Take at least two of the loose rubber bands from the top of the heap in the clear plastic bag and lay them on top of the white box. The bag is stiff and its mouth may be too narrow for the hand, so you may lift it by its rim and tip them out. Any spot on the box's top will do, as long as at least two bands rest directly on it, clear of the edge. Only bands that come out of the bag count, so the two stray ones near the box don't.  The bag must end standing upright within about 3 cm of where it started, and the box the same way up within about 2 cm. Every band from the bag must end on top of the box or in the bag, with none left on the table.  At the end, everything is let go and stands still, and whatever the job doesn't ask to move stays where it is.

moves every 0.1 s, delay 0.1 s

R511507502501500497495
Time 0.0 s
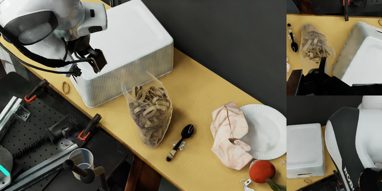C556 R460719427507598518421494561088e348653359

R521513505502499493495
R540526509505499487487
R555536510506498482490
R562542510506497480485
R563544510506497480492
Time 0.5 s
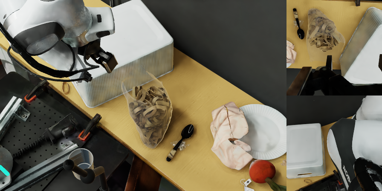C556 R469724430518596523421500561073e350652360

R559540511505496481487
R556537511504496482493
R551533510503497484487
R548530509503497485493
R542526508502497486491
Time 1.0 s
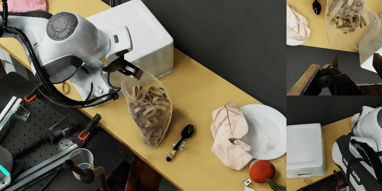C556 R492739434541585532422515561054e367644367

R538522507502497488500
R532518506502498490495
R528514505502498491500
R523508503501499493500
R520504502501499494500
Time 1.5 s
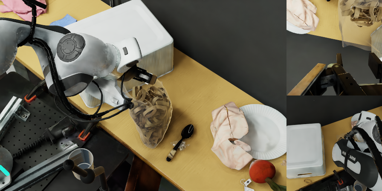C556 R503748436551578536423523560045e383642373

R515500501500499496500
R512498500
R509496499
R508496499
R507496499
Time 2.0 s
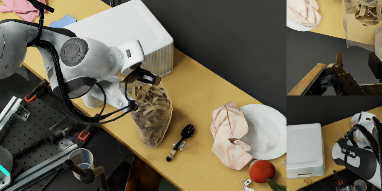C556 R505750437552577536423524559045e388642374

R506496499
R505497499
R504498499
R502500500
hold
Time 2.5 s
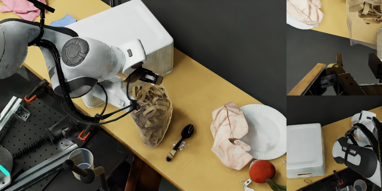C556 R507749437554576537423526559045e389642374

hold
hold
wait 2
R503507500501500499500
R506514500502500499500
R508520501503499498500
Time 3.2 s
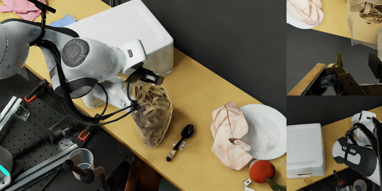C556 R507749437554576537424526559045e389642374

R509523502503498498500
R509524503503498498500
R509524503503498498500
R508522504504498499500
R506521505504498499500
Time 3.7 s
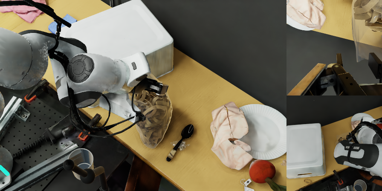C556 R511758436556573538424527559045e401645372

R504519505504498500500
R503518505504498500500
R502516504504499500500
R502514504504499500500
R501511505503499501500
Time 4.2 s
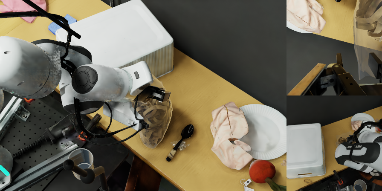C556 R513765435557572539424528559045e410649371

R500508505503499501500
R500504506503499500500
R500502505
R500501505
R500501505
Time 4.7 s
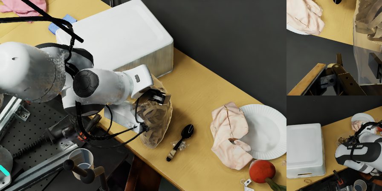C556 R513768435557572540424527559045e413651369

R500501505
R500501505
R500501503
hold
hold
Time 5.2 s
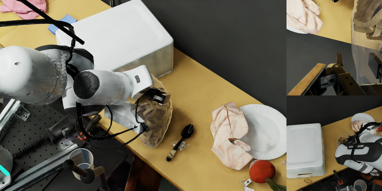C556 R513768436556571542423526559045e414652368

hold
hold
hold
hold
R499499500499500500460
R499499500499500500460
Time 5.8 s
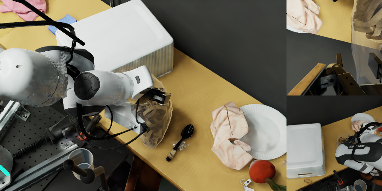C556 R513768436556571542423525559045e414653367

R499499500499500500460
R499499500499500500468
R499499500499500500478
R499499499499500500488
R499500500499500500495
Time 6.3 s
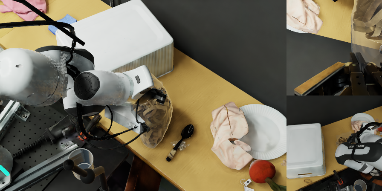C556 R513768436556571542423526559005e414653367

R499500500500500501495
R499500500500500501495
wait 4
R499488501
R498476501
R499461501
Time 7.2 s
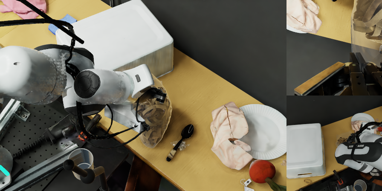C556 R513768436556571542423526558005e414652368

R498451499
R497451498
R497454498
R498459498
R499461499
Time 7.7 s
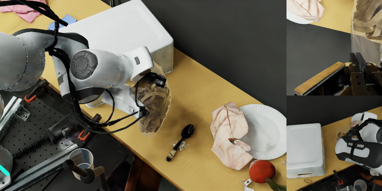C556 R512751438555572542423525558005e398646369

R500465499
R502467499502500497495
R503470500502500497495
R503472500503500497495
R504476500503500498495
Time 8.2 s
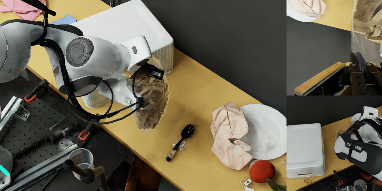C556 R511744438555574540423526558005e390643370

R505479500504499497495
R505480500504499497495
R505481501504499497495
R505481500504499497495
R505482500503499497495
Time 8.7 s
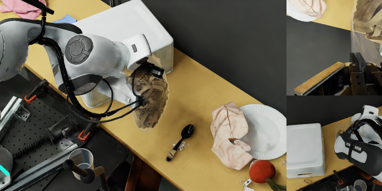C556 R511742438555574540423526558005e388643370

R504484500503499498495
R502489499
R501495500
R500499500
hold
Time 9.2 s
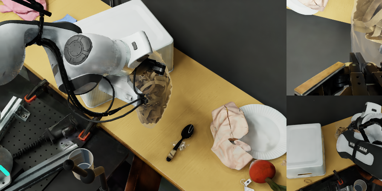C556 R512738438556571543423526559005e387644367

R500503501
R500503501
R500503501
R500502501
R500502501
R500502501
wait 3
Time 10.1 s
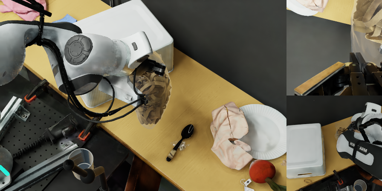C556 R512738438556572542423526558005e387644367

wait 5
R498496507495502503495
R496493514490504507495
R493489523483506512495
R495494519481507512495
R494493524475509516495
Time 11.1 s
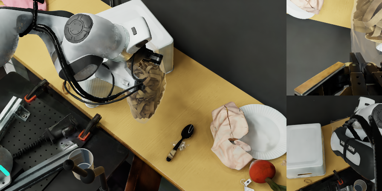C556 R509735444551578536422525558005e383642375

R483495528467514515495
R472492534459518513495
R460495534457521501495
R452500530457522490495
R447509522459521480495
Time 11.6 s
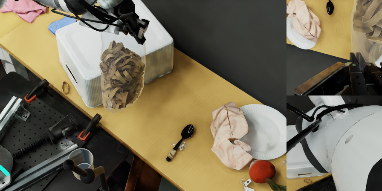C556 R498732457540591496426535557005e381639390

R444513515461519475495
R447519515460515475495
R452524517458512477495
R474532522457508487495
R494540526456505496495
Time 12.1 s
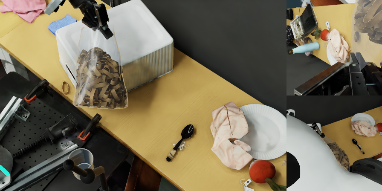C556 R472738468557558442456582537005e387643413

R510537529456504503495
R516531529455505506495
R515521530456505508495
R511512531457505509495
R508505531459504509495
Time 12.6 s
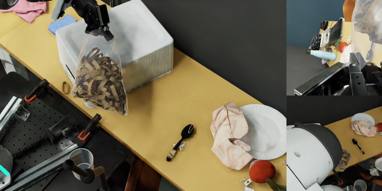C556 R473751479557523421456590494005e403662444

R506500530461504509495
R504496528463505508495
R503493526464505508495
R503491524466506507495
R502490522467506507495
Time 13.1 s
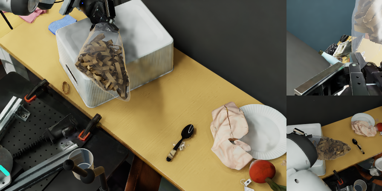C556 R476753490557494418450576459005e405684462

R501487519470506506495
R500484517472506505495
R499480513475506504495
R499477510477506504495
R498479506481506503495
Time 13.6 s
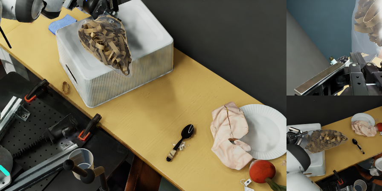C556 R478750499558474423446558439005e403698469

R497481503485506503495
R497485515488506502495
R497487528491506502495
R496490497492506501495
R494494477493506501495
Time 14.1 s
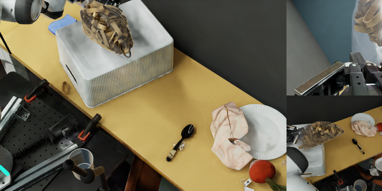C556 R479746505559468426445551434005e401701470

R494495436493506501495
R495494435495506501495
R497490479495506502495
R497487507496504503495
R497489542497504503495
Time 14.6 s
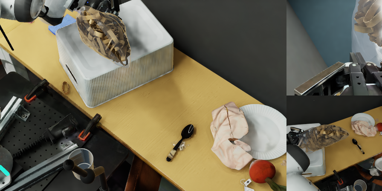C556 R479747497557464426445550434005e402699469

R496492555496504503495
R498498518495504502495
R496503479495505501495
R497503432494506501495
R498498423495506501495
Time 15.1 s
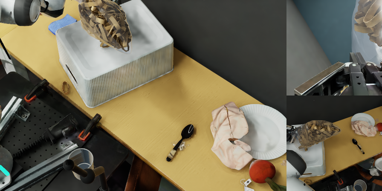C556 R478746507558466426445550433005e399705471

R499491469495505502495
R498486500496504504495
R497489539497503504495
R496491553496503504495
R497496517495504503495
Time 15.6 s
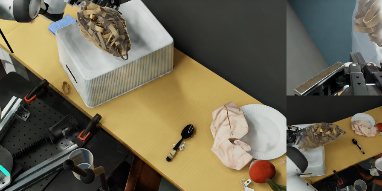C556 R479745503558466426445551434005e401700470

R496502478495505502495
R498503432495506501495
R499498423495506501495
R500492470496505502495
R499487500496504504495
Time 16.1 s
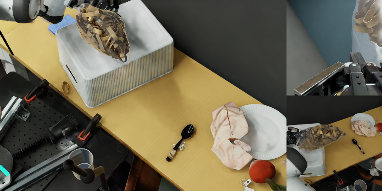C556 R479748499556464426445550434005e400702471

R498489539497503504495
R496491553496503504495
R497497518495504503495
R496502485495505502495
R498503441494506501495
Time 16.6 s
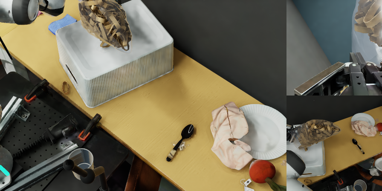C556 R479744509559467426445550434005e398705472

R499499435495506501495
R499493460496505502495
R498488493496504503495
R496489504497504504495
R495492504497504504495
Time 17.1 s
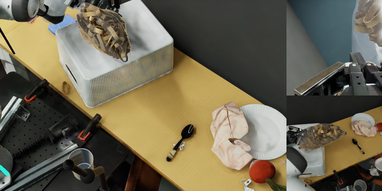C556 R479746500556464426445551434005e400700470

R497495500496504504495
R499496496495504503495
R500497494495504503495
R500497494495504503495
R500497494496504503495
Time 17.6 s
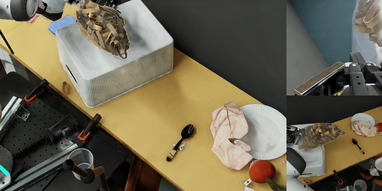C556 R478745502557465426444550434005e399700470

R499498495497503502495
R498499495498503501495
R497499496
R497500497
R498501498
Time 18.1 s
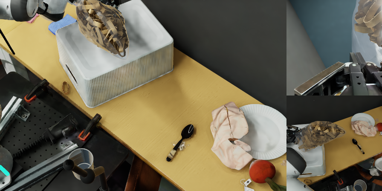C556 R478745501556464425441546434005e399700470

R498501498
R499500499
hold
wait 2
R498493496504499498495
R497486492507499497495
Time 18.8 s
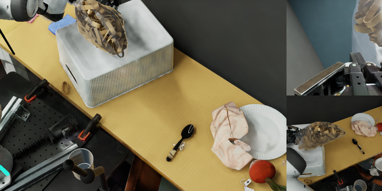C556 R478745500555464425440546434005e399700471

R495485483515499496495
R494485476522498495495
R494490468530498494495
R495496463536497494495
R495499459541497494495
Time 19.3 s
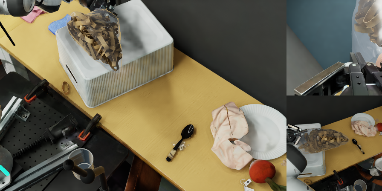C556 R475742494551476418444564447005e399691467

R494500456543496493495
R493498452546496492495
R492496449549496492495
R501492449551496496495
R509488450553496500495
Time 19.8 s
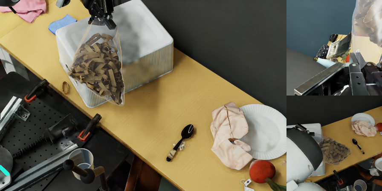C556 R475743483551513415453587484005e400668453

R522483456549496506495
R530481462545495510495
R533481470539494512495
R533483478534493513495
R530486485529493512495
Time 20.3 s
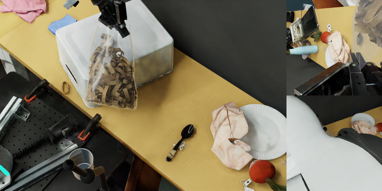C556 R487738468549564441446576538005e394644418

R527487491526492511495
R524489495522493509495
R522489498520493508495
R518490500517494506495
R515490502514495505495
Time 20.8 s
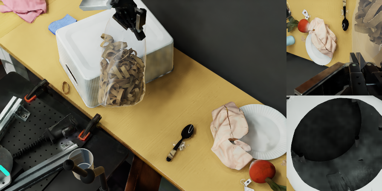C556 R498734462541585466435553555005e390641405

R511492503511495503495
R508492504509496502495
R505493505506496501495
R503494506505497500495
R502494506504497499495
